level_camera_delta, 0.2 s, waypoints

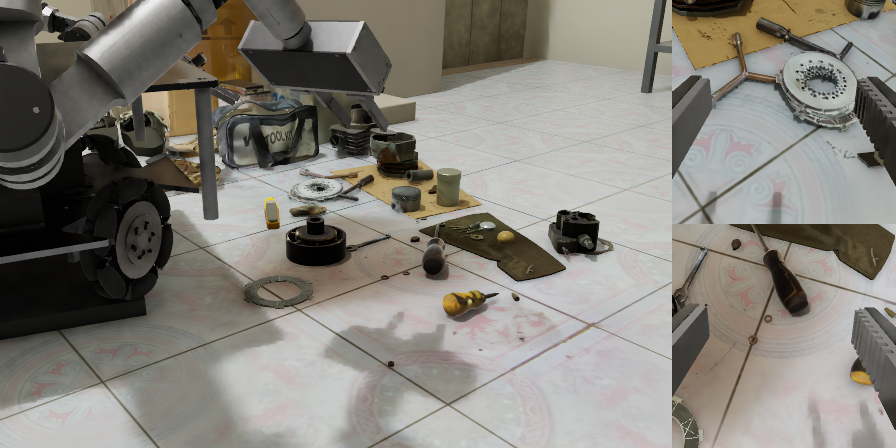R 34 204 898, 45 68 58, 81 -4 -58, 51. L -223 288 1479, 88 48 -4, -1 -6 -100, 51. Camera 484, 0 36 93, 100 0 0

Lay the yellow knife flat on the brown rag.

R497499516499493500499 L507505490503511502499
